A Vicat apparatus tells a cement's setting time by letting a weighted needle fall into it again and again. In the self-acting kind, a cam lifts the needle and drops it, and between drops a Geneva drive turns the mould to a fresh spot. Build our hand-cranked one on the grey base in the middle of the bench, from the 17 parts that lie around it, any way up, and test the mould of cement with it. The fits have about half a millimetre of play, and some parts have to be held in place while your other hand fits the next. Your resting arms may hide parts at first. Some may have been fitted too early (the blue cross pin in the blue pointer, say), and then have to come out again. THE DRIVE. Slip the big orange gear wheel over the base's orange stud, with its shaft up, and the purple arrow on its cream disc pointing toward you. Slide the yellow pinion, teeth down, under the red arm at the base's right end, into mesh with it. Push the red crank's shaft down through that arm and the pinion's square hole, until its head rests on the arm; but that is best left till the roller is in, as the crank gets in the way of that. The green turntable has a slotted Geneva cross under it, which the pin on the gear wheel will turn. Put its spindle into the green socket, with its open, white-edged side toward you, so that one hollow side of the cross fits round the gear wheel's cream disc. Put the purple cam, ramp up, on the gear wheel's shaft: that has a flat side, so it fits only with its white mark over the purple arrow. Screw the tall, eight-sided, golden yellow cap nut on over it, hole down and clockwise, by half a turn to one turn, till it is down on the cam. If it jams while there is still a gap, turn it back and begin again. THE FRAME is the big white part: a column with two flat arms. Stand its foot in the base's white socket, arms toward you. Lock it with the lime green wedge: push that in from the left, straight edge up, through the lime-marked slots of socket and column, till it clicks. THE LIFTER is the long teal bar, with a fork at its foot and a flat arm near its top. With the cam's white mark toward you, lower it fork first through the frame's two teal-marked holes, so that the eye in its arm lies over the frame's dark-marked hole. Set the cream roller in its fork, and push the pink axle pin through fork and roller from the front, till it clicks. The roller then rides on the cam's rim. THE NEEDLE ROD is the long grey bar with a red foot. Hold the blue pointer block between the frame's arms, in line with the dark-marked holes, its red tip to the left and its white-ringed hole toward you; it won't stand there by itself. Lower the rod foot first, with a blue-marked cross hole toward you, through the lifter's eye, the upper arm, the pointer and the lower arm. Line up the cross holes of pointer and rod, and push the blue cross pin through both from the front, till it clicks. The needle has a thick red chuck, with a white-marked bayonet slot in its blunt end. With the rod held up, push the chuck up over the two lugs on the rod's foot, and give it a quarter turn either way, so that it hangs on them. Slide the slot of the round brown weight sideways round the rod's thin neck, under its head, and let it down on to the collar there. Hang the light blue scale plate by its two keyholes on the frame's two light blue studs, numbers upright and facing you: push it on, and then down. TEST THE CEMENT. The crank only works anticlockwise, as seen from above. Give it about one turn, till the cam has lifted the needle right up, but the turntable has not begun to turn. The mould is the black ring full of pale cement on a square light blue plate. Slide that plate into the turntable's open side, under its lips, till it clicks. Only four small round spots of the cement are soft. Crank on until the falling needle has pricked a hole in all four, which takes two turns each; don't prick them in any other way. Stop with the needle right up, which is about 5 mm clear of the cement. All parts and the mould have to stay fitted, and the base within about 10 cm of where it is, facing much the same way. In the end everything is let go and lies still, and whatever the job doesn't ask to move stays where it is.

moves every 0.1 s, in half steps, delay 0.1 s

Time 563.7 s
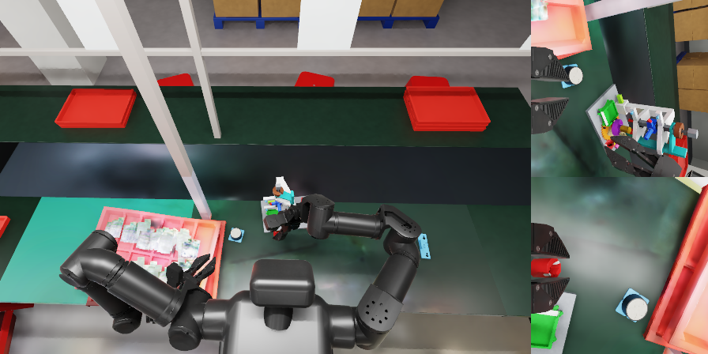C558 R500799360465594499468489594024e599728327 L440777329542552575589494454020e381682299

R506488496497506514490 L545508513506508492509
R506486494495508518490 L557516519508508492509
R510484493493512520490 L569516522509510489507
R506490496495508514490 L543506513506506492500
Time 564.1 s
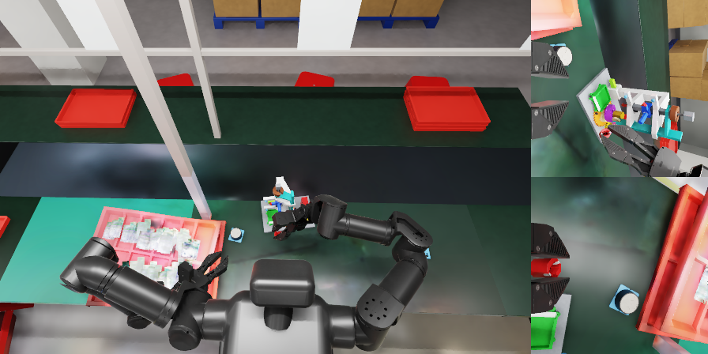C558 R501795359452588498476489597024e607731321 L453781333550545574585490448029e375693296

R506492496495506514490 L541508514506506494509
R504488494493508518490 L557518519506510492508
R510488495493512520490 L567516522507510490506
R506492498497508512490 L539506516506506494500
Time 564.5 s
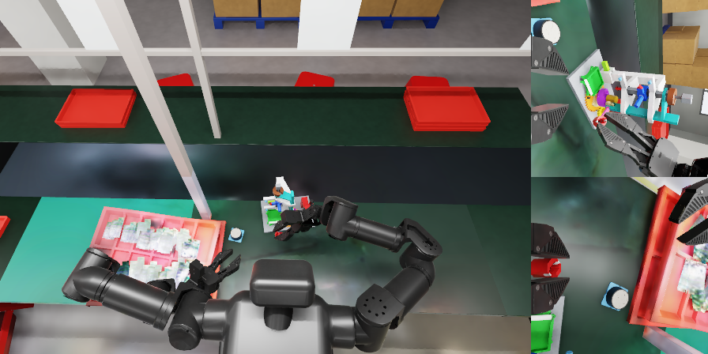C558 R502793358441581497483491598024e612733314 L464784336557539572581487442036e371704292

R508494496495506512490 L539506516506506494500
R504488492493508520490 L555516519508508492500
R512492495493512522490 L564518524509508489500
R510498497497508512490 L535508520506504494500
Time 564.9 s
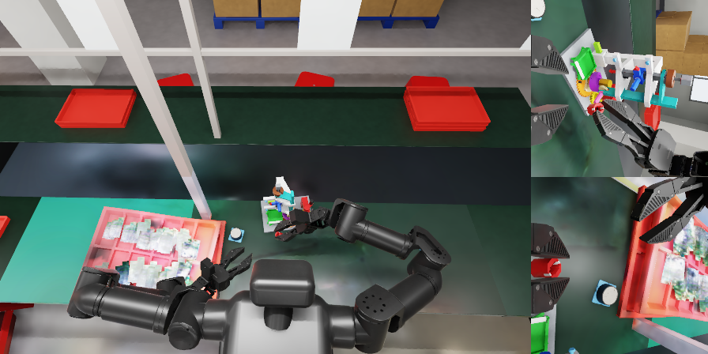C558 R503790357431572498489493599024e617734308 L475787338564533569576485437037e368719283

R510498497495508512490 L533508522506502494500
R504490494493510518490 L555516521508508492500
R512494495493512518490 L556514527509506489500
R508496496495506512490 L533506524508502494500
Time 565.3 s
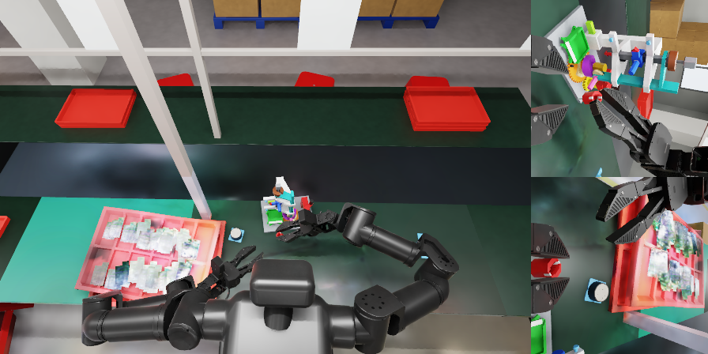C558 R504789356424565499495495600024e621735302 L484790340569528567572483433037e369736270

R508500498497506510490 L527510516504502496500
R504494498497506510490 L531510512504504496500
R508498498494506508490 L529510512504504496500
R504496500496504508490 L523510511504504496500
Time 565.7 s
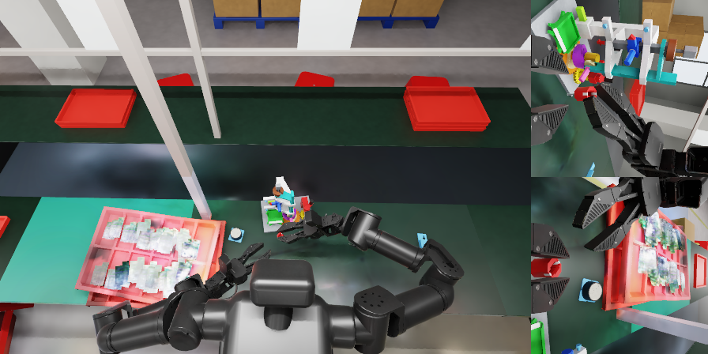C558 R505788355418558501500498600024e623735298 L492791344572522566569482430037e375750263

R504500500498504506490 L517510509
R504500498498504506490 L512508505
R504498498 L512506505502502498500
R504498500498502504490 L512506505
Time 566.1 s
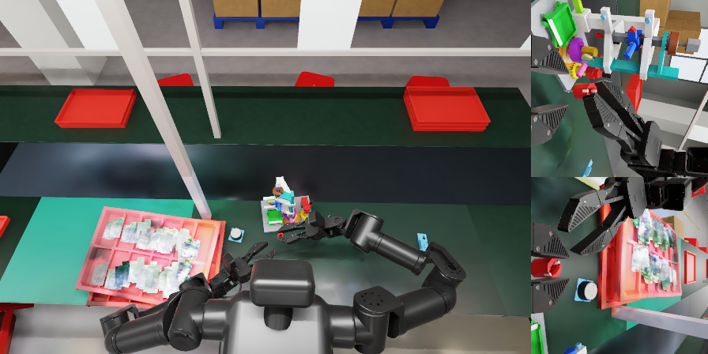C558 R505787355415553502503500600024e624735295 L497793345574519565567482428037e379757262

R502496500498502504490 L510506505502502498500
R502500500498504504490 L512506505
L504506506
hold
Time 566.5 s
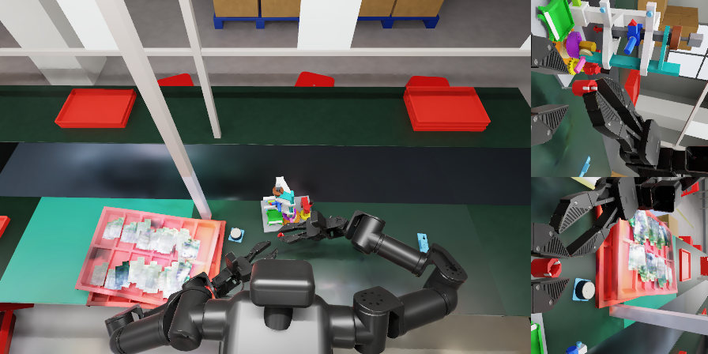C558 R505787355414551503504501600024e625735294 L499793346575517564566481427037e381760262

hold
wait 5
L506500504
L511500509
L521502519
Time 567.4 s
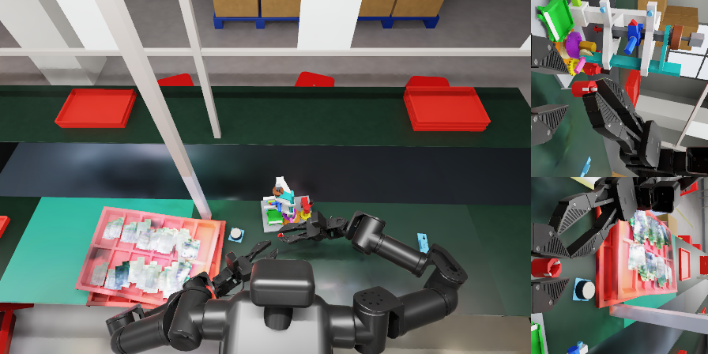C558 R505787354414550503505501600024e625735294 L499794347575517564566482427037e382761262

L528502526
L521500521
L517502517
L517504513
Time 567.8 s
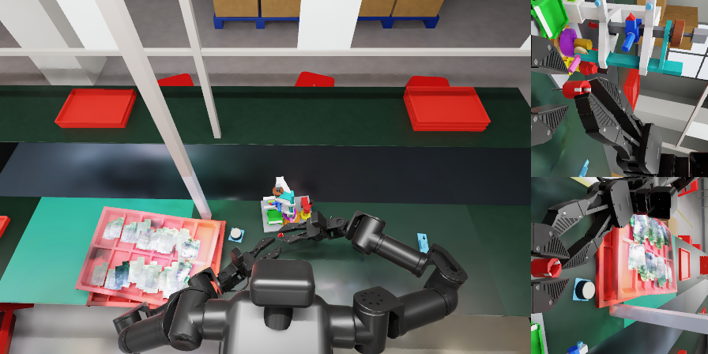C558 R505787354414550503505501600024e625735294 L504794351575517564566482427037e385765264

L517502513
L513502509
L511502509
L511504509
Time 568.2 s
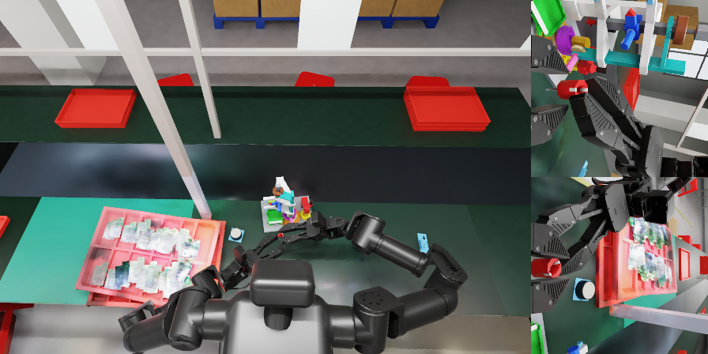C558 R505787354414550503505501600024e625735294 L507795353575517564566482427037e388769265

L511504509
L510504507
L508502506
L504500502
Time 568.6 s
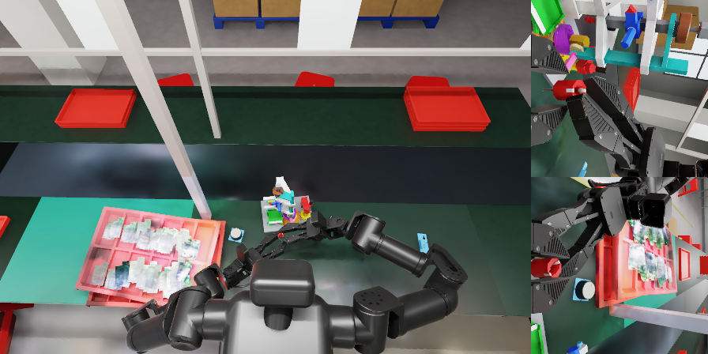C558 R505787354414550503505501600024e625735294 L509795355575517564566482427037e390771266

L502500500500500502463
L500502498500500502463
L500498500500500500473
L500500500500500500478
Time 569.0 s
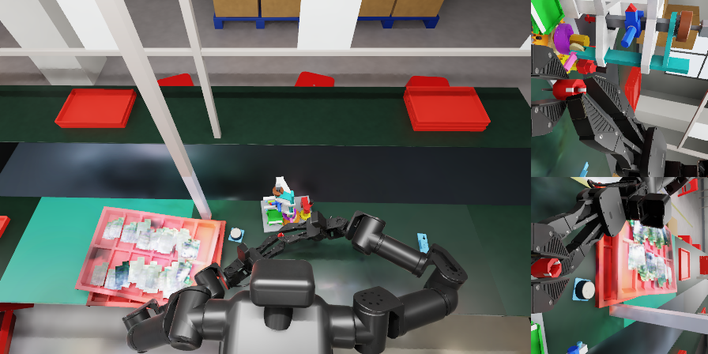C558 R505787355414550503505501600024e625735294 L509795355575517564566482427023e390771266

L500500500500500500478
L500500500500500500478
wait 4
R502500500500500500514
R502500500500500500514
R500500500500500500512
R500500500500498500505
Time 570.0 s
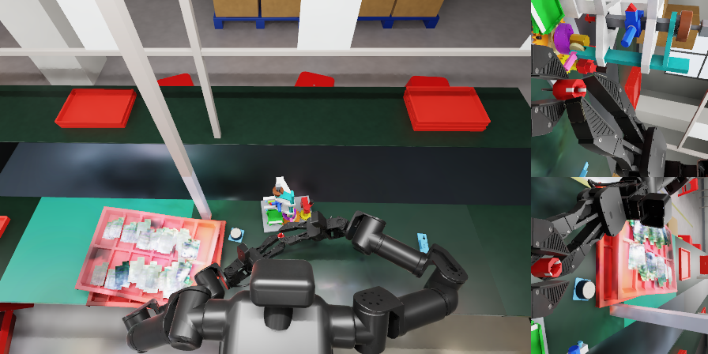C558 R506787355414550504505501600033e625735294 L509795355575517564566482427023e390771267

hold
hold
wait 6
R506496500
R514492499
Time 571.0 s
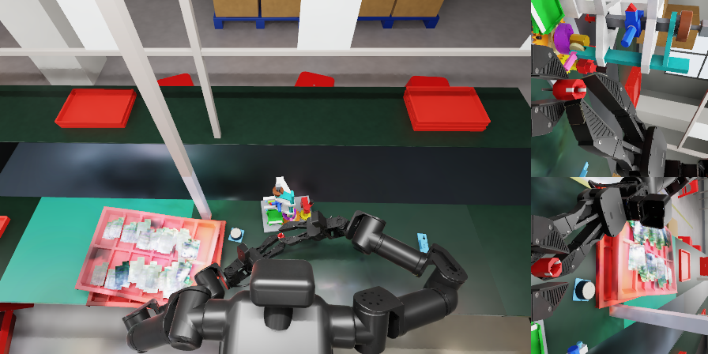C558 R506787355414550503504501600036e625735294 L509795355575517564566482427023e390771267

R534482500
R546472499
R560472504500506500500 L498508498500502504490
R569476508500510500500 L498516496498504508490
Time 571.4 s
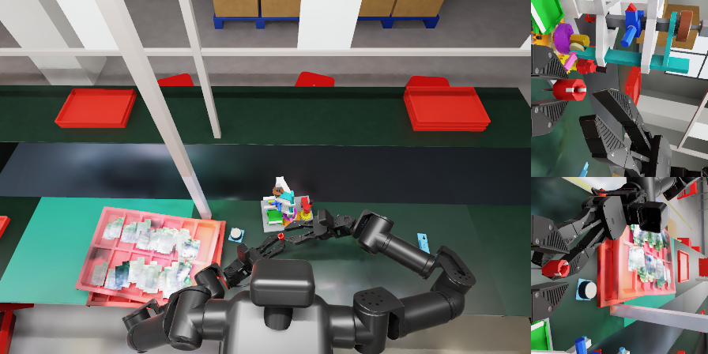C558 R511783354414550502504502600036e628731291 L509795355575517564566482427023e390771267

R551488507500508498500 L500514496498504508490
R549502511500516498500 L500522492497506514490
R559506517500522498500 L495538490495510520490
R563514516498522496500 L496534492497510520490
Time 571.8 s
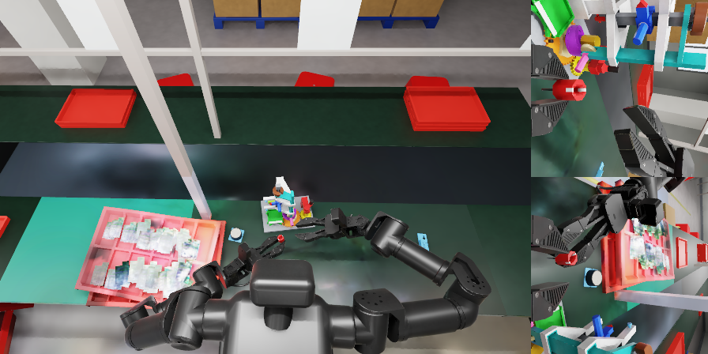C558 R522780356414550510511501599036e631724283 L508800355575524561565486426023e389769268

R561512516498524498500 L496534508497514520490
R565512518498526500500 L497538522497518520490
R563514516498524498500 L492534531501516518490
R559514517498522498500 L493524545503518510490
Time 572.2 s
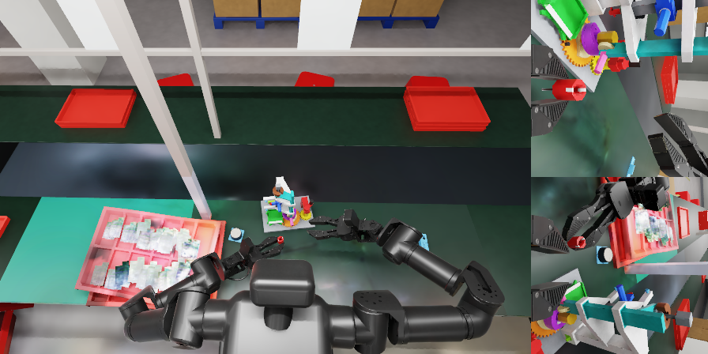C558 R537782361418551526531501595036e634717275 L507808357577538552558494419023e387768276

R559510517500522498500 L496516562502520504490
R563512518500522498500 L493514579504518504490e533522546
R543510509498514498500 L497508554504512502490e526518527
R543510509498516498500 L495504556504508498490
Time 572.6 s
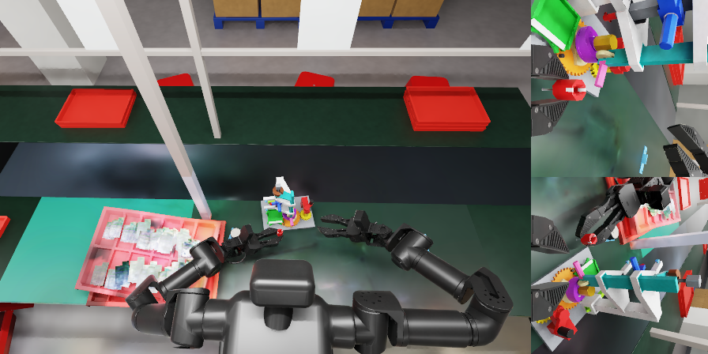C558 R547783365423551537543500590036e634712270 L507812366582540541546498411023e391769284

R551510515498522498500 L498502564504514496490
R557512515498522498500 L496502574504516498490
R541508510500514500500 L495502554504510500490
R537508510500512498500 L497502544504508498490
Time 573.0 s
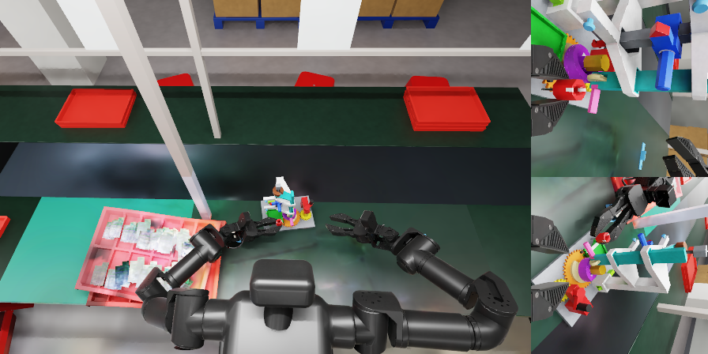C558 R557784368429552547555500583036e634709267 L506812379586537534537499407023e398772293

R535508510498514498500 L502504536502510498490
R533506508498512500500 L500502538502508498490
R526506506500510500500 L500500530502506498490
R522504507500508498500 L499504524500504500490
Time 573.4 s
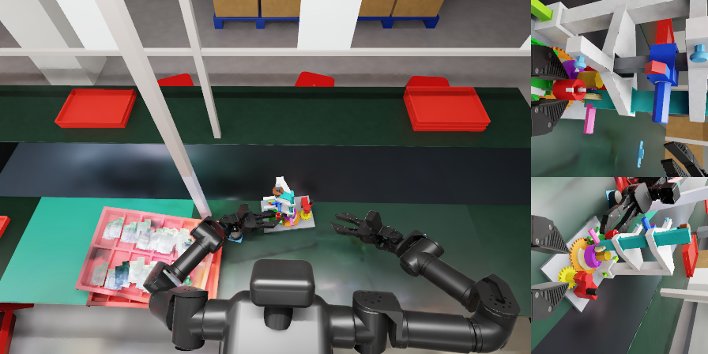C558 R562785370432553552561501579036e634708266 L506812386589535529531500405023e402773299

R518504503498506498500 L501504518500506500490
R516502503500506500500 L501502516
R516502505 L501502516500504500490
R516506503498506500500 L503502512
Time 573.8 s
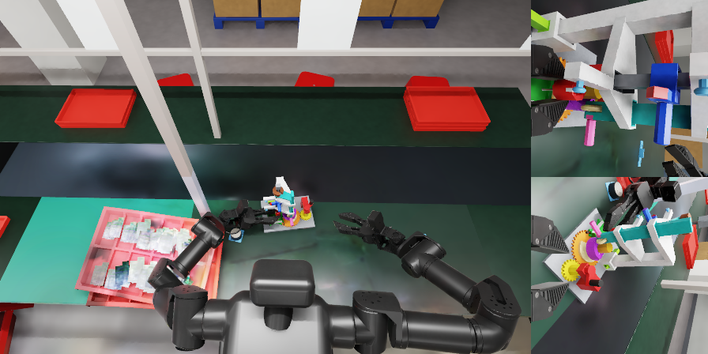C558 R566786371435553555565500576036e634707265 L505812391590535526528500404023e406773303

R514504503498506498500 L503502514502504500490
R510502501 L502502508
R504500500
hold
